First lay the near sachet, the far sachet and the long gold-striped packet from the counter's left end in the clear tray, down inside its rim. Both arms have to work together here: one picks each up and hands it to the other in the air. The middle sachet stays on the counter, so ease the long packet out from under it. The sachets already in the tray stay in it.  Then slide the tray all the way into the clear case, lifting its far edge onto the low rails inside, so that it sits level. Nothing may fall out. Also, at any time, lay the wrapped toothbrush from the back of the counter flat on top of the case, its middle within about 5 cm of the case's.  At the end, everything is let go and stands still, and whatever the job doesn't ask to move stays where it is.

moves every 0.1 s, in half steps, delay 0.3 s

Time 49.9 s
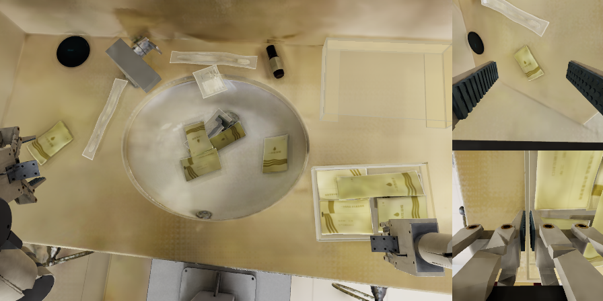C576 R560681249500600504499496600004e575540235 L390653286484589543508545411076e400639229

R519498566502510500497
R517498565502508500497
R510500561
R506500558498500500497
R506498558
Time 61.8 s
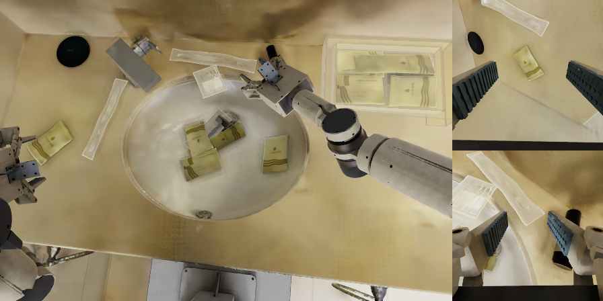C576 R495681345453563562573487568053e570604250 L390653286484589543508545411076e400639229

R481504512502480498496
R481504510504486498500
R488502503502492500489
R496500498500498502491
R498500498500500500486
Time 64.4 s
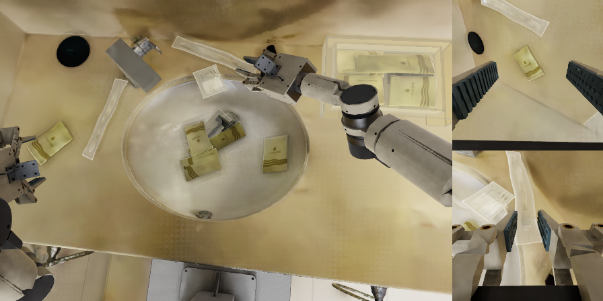C576 R491677344441562553555483582026e568600251 L390653286484589543508545411076e400639229

hold
R506488495
R511474491
R524456483
R534442478
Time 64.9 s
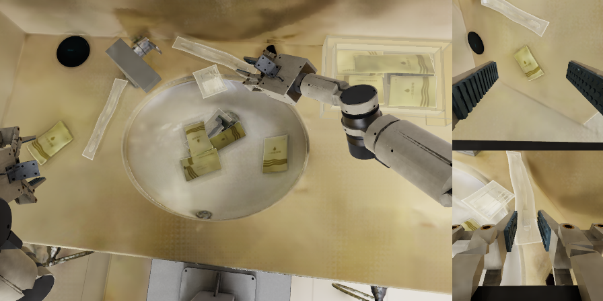C576 R491677343441562552555483582025e571598251 L390653286484589543508545411076e400639229

R566450477500504500490
R592464474
R612474472500506498490
R624480473500508498490
R628482473500506498490
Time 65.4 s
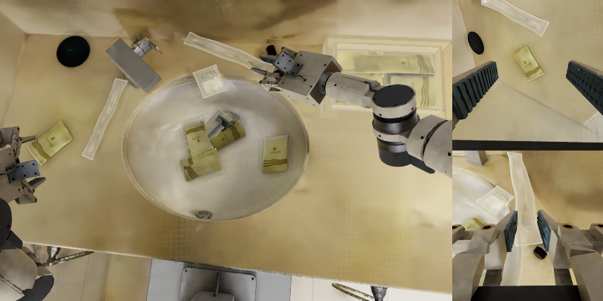C576 R505665337442562553556483581025e588588248 L390653286484589543508545411076e400639229

R628486475500506498490
R628492475500506498490
R628494475500508498490
R630498474502508498490
R630504474502506498490
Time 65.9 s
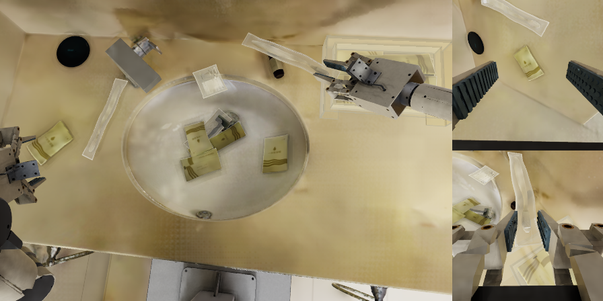C576 R539661330446563556560482578025e612582235 L390653286484589543508545411076e400639229

R626508475500506500490
R622508475500506500490e532480456
R597510482500506498490e517478472
R571510489500506498490
R545520491
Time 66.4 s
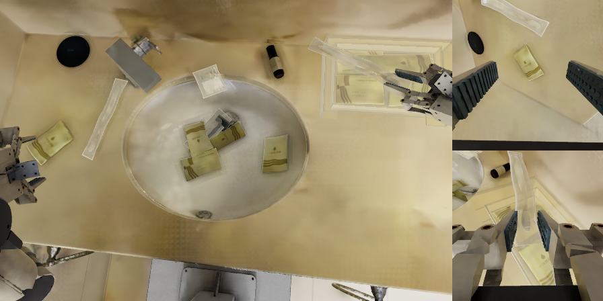C576 R572661323450563559564481574025e626579222 L390653286484589543508545411076e400639229

R528528495
R516528498
R510526499e491504513
R504514498e491496511
R502502500
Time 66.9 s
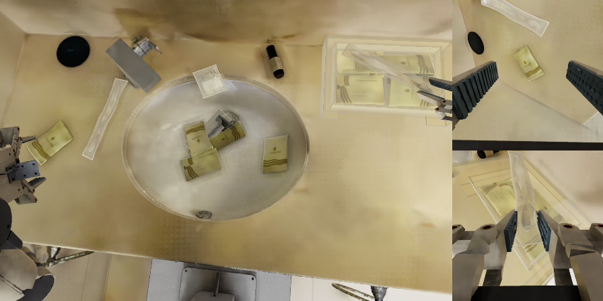C576 R584667321452563561566480573025e629579218 L390653286484589543508545411076e400639229

hold
hold
hold
hold
R500502500
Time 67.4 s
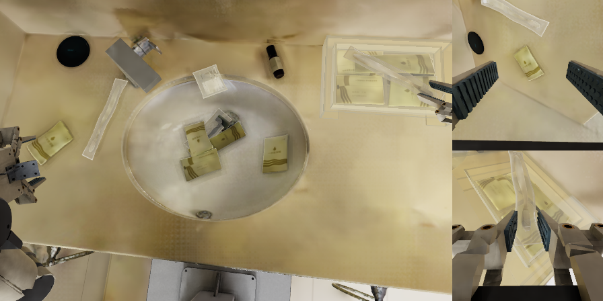C576 R585668321452563561566480573025e628579219 L390653286484589543508545411076e400639229

R500504500
R500504500500500500528
R500502500500500500528
R500500500500500500521
R500500500500500500505
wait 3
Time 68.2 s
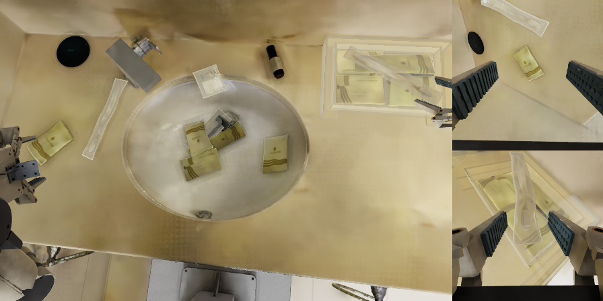C576 R585669321452563561566481573052e628579219 L390653286484589543508545411076e400639229

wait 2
R502486496
R505472493
R510456477500498500500
R512446463500496500500e513448467
R516448440500494500500e519446448
R518450422500490498500
R514464440500494500500
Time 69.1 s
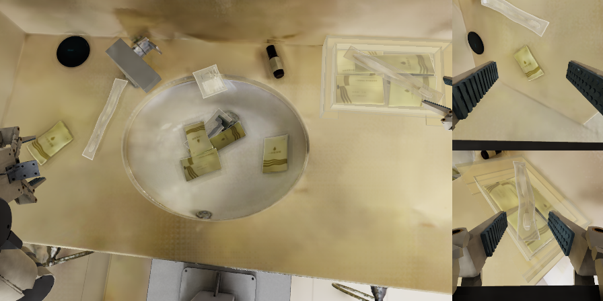C576 R586660316451563560565481574052e630573214 L390653286484589543508545411076e400639229

R508476465500496500500
R504490483
R502498498
hold
hold
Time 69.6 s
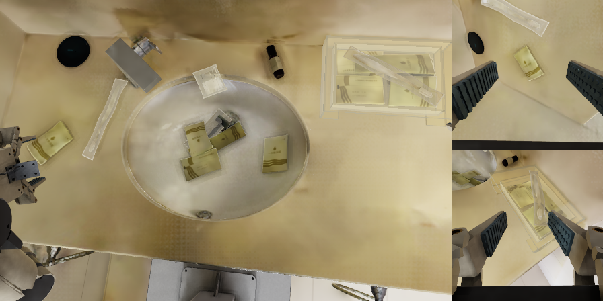C576 R589652302448564556560481578052e634564204 L390653286484589543508545411076e400639229

hold
hold
hold
hold
hold
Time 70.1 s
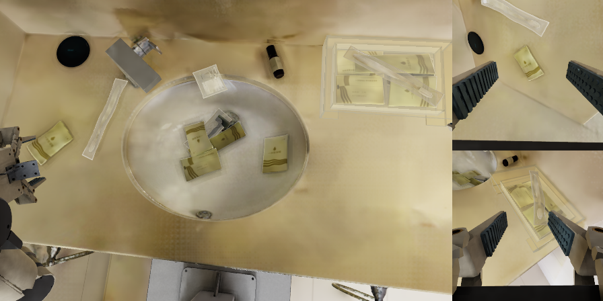C576 R589652302448564556560481578052e634564204 L390653286484589543508545411076e400639229

hold
hold
hold
hold
hold
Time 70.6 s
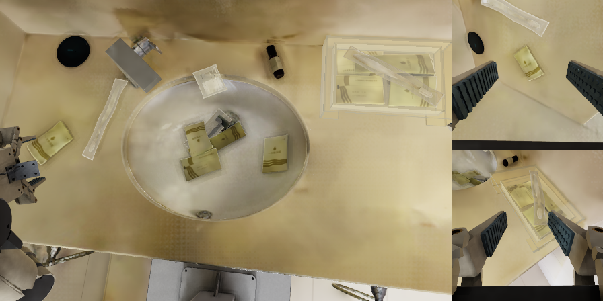C576 R589652302448564556560481578052e634564204 L390653286484589543508545411076e400639229

done
